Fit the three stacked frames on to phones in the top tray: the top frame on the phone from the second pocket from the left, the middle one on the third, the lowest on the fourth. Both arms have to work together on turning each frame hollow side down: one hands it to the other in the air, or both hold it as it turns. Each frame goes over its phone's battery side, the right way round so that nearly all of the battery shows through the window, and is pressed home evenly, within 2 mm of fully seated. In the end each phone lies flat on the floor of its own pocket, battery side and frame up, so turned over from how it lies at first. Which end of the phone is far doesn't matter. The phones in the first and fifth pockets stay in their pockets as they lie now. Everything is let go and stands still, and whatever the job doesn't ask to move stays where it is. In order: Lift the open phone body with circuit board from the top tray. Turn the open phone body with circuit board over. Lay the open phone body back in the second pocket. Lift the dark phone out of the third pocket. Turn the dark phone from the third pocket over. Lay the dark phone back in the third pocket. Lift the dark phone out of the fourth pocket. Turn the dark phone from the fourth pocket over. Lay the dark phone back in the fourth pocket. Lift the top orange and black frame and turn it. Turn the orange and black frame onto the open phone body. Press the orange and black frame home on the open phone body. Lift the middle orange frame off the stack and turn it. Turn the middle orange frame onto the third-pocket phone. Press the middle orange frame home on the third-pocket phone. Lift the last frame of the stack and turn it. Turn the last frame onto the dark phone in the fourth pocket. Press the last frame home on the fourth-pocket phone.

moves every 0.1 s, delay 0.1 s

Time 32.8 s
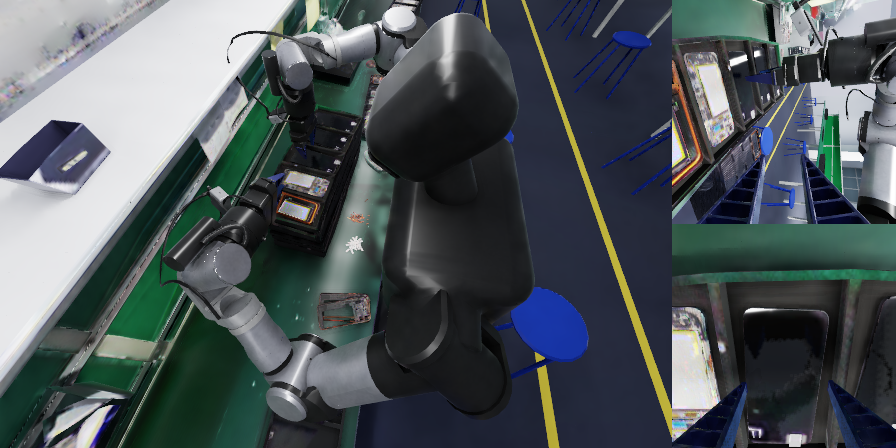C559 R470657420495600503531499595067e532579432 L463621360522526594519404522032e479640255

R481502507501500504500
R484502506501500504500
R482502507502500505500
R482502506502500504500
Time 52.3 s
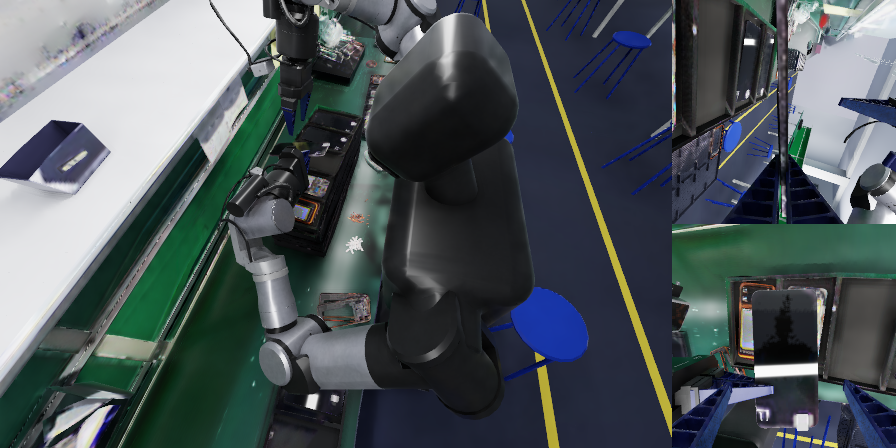C559 R471614396481596478522526594092e537567430 L477626388522526594477408531007e477638266

R526504493 L501500500490488455494
R522503494 L501499500492490464494
R518502496 L500500500494492471494
R510501498 L501499500497496484494
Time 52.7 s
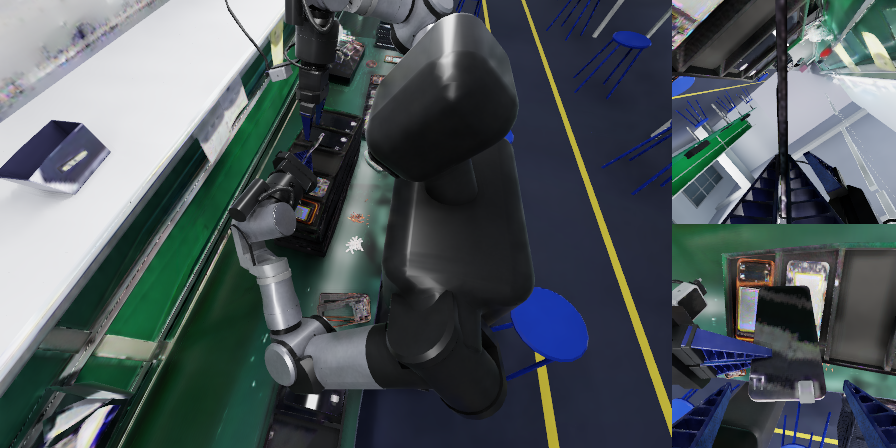C559 R480615393481596478522526594092e545566432 L477626388522526594424444533007e479640266

R508502498 L501499500497496487494e496496495
R509502497 L500499501496495485494e495495494
R509501497 L501500500497497487494
R507501498 L501500500498497489494
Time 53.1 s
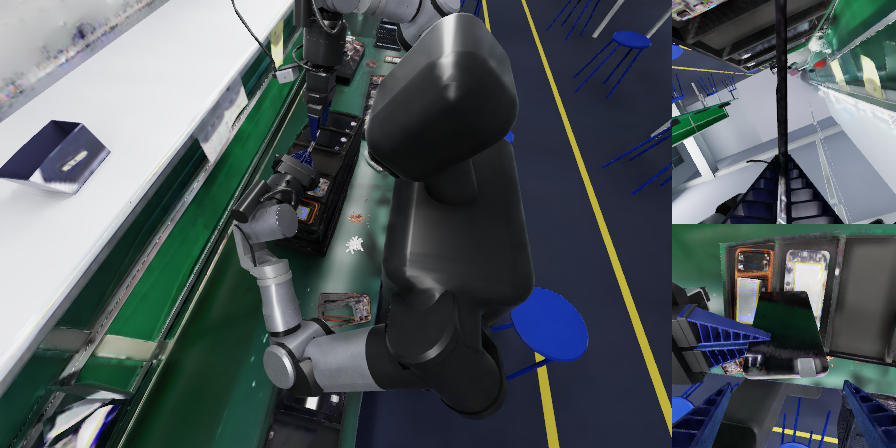C559 R484615392481596478522526594092e549566432 L477626388521526594412464530007e478640265

R506501498 L500500500498497489494
R506501498 L501499501498497490494
R506501498 L501499501498497490494
R506500498 L501499500498498490494e497497496
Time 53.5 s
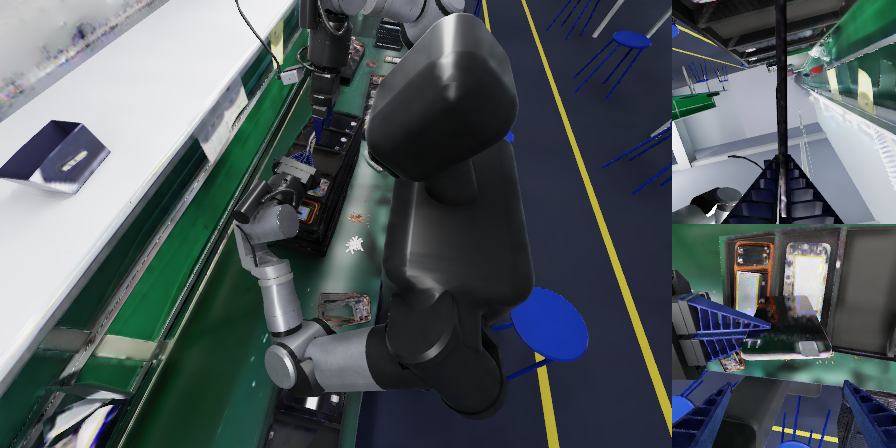C559 R487616392481596478522526594092e551566432 L477626388521526594406479527007e479640265

R504500499 L501499500499499494494e496495495
L500500500495493478494
L501501500490488458494
L502499500489487452494
